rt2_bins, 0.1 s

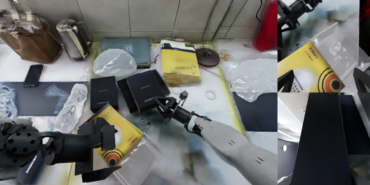R 527 -172 79, 55 84 -1, 1 -1 -100, 50. L 310 -34 236, 10 -67 -74, -99 -16 1, 89. Camera 254 -105 639, 49 2 -87, 1 -100 -1

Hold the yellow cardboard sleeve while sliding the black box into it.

0 128 127 130 128 128 128 231 128 128 128 128 128 128 0
